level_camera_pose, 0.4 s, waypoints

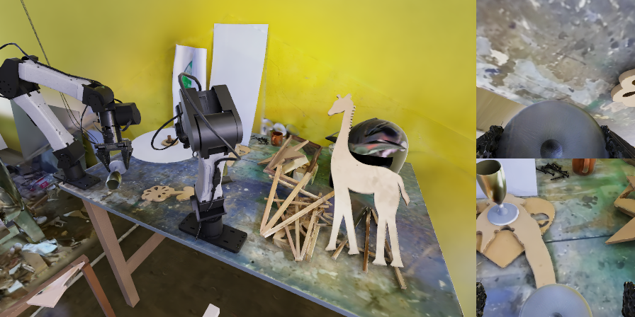R -68 386 798, 49 47 73, 83 1 -56, 83. L -423 439 696, 8 94 -33, 99 -3 17, 58. Camera 535, 0 50 87, 100 0 0
R483596450549547573583501444083 L394610424508594467599497517058

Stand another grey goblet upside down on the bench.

R483597450549547573583501444084 L392608424505594467599501517046
